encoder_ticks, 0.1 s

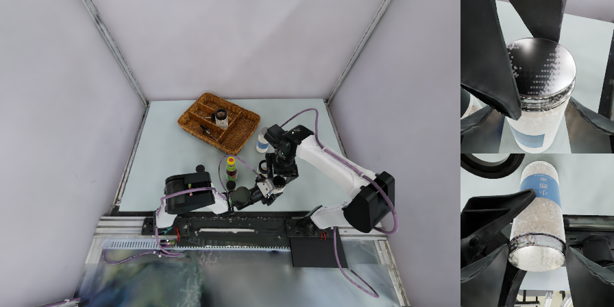R joints 35 83 71 -78 -1 34, 160 -167 149, 0 1 -100, 1 -100 -1, 59. L joints -76 118 40 76 -12 0, 153 -167 97, 43 -90 -1, -90 -43 -1, 59. Camera -119 10 848, 50 3 -87, 1 -100 -2
2450,2990,2851,1160,2040,2439,59,1179,3392,2508,2917,1915,2052,59

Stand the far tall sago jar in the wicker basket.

2476,3009,2879,1139,2045,2342,18,1178,3388,2506,2930,1903,2048,18
